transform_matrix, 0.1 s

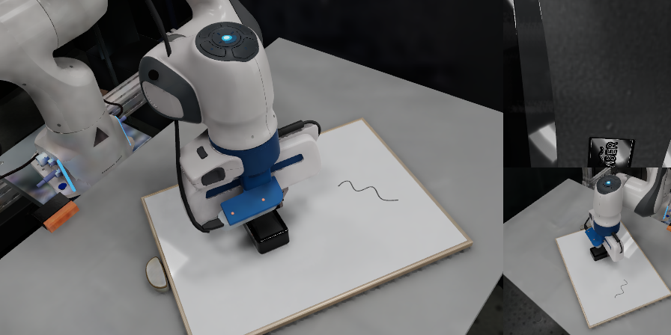R 414 -6 45, 1 0 -100, -49 -87 0, 48. Camera 792 -398 664, -49 52 -70, 79 60 -12
matrix: 0.871 -0.492 0.007 0.414 -0.492 -0.871 -0.005 -0.006 0.008 0.001 -1.000 0.045; gripper: 0.048

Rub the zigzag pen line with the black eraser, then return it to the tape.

matrix: 0.871 -0.491 0.006 0.414 -0.491 -0.871 -0.006 -0.001 0.008 0.002 -1.000 0.047; gripper: 0.036
